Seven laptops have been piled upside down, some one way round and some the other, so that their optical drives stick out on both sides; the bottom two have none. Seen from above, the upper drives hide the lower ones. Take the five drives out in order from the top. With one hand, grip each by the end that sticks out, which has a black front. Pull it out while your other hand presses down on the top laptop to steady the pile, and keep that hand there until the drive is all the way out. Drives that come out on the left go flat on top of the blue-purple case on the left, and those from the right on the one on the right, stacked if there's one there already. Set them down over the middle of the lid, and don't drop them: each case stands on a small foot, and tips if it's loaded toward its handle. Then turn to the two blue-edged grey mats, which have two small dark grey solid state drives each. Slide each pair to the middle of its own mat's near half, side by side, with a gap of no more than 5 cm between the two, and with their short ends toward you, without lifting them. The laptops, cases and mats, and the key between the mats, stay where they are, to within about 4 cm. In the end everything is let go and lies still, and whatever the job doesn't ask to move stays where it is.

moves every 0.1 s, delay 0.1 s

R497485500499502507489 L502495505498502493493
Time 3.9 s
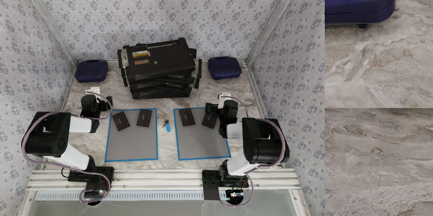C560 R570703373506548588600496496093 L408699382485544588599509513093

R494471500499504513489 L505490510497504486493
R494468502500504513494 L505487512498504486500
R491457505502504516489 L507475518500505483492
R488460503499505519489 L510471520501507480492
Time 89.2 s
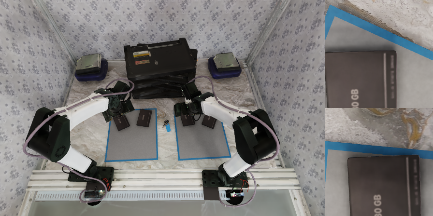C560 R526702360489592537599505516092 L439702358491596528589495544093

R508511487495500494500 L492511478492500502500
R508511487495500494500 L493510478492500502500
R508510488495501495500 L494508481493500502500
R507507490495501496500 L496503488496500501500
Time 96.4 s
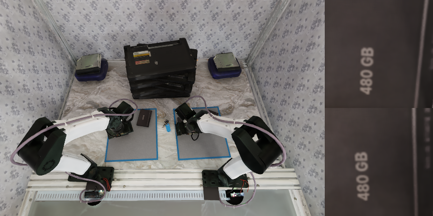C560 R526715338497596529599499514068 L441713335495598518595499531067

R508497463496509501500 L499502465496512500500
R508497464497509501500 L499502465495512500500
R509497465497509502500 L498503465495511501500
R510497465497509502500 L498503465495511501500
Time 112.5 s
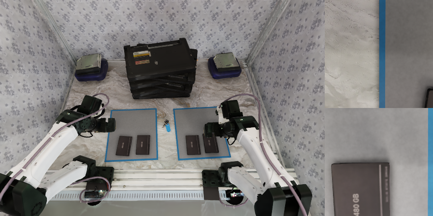C560 R560694328499595531600501501092 L422691335498594534600501504093

R505476530515502500500 L494490524510506499500
R505476529515502500500 L496490523510506499500
R505477528514503500500 L496490523510505500500
R504478527514503500500 L496490523510504500500
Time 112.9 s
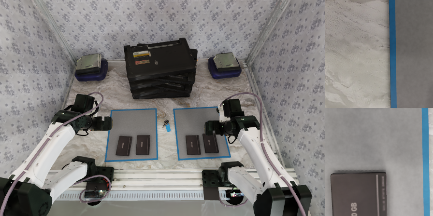C560 R561693330499594534600501501092 L418690337499593537600500501093

R504477527514502500500 L496489522510504500500
R505477527514503500500 L495489522510503499500
R505478526513503500500 L497490521509503499500
R504478525513502500500 L500490520509503499500
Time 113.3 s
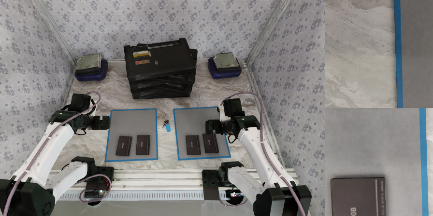C560 R561692331499593536600501501092 L416689338499593538600500500093

R503479523512502500500 L502490519509503500500
R503480523512502500500 L502490519509503500500
R503480523512502500500 L501490519509502500500
R503480523512502500500 L501490519509502500500
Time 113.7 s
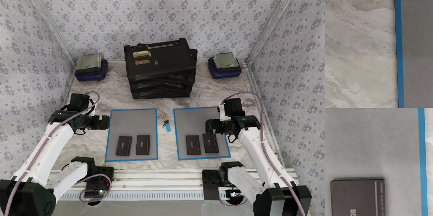C560 R561691332499593537600501500092 L416689339500592539600500499093

R503482520511502500500 L501491517508502499500
R502488514508501500500 L501493514506501499500
R501494507504501500500 L501495510504500499500
R501497503 L501496506
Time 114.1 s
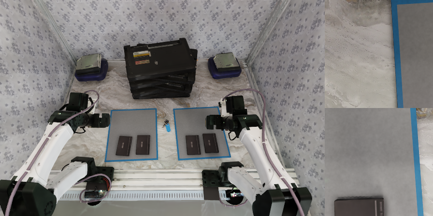C560 R561687337499589545600501499092 L416688342501590544600500498093

L500498503
hold
hold
hold
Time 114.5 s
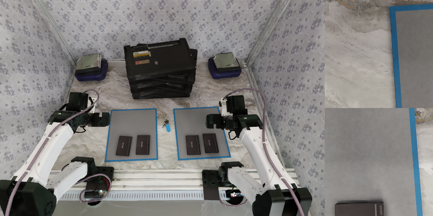C560 R561687337499589546600501499092 L416687343501589545600500498093

hold
hold
hold
L500498501
hold
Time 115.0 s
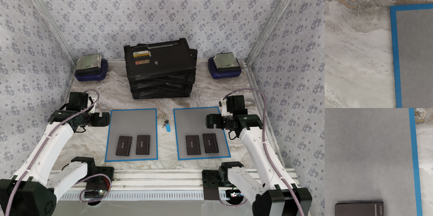C560 R561687337499589546600501499092 L416687343501589545600500498093

hold
hold
hold
hold
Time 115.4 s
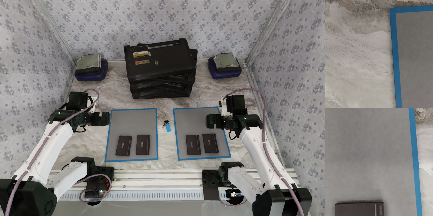C560 R561687337499589546600501499092 L416687343501589545600500498093

hold
hold
hold
hold
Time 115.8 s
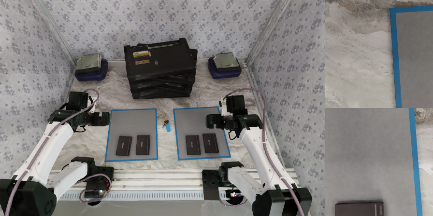C560 R561687337499589546600501499093 L416687343501589545600500498093

done
